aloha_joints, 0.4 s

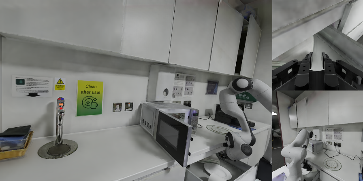R joints 21 47 19 -149 -108 113 146, 284 90 -114, 57 -51 -64, -67 -74 0, 22. Camera -194 1327 489, 84 -53 -10, -52 -85 10
[0.359, 0.815, 0.337, -2.596, -1.885, 1.974, 2.546, 0.25]

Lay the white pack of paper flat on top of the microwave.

[0.374, 0.806, 0.367, -2.623, -1.900, 1.927, 2.540, 0.47]
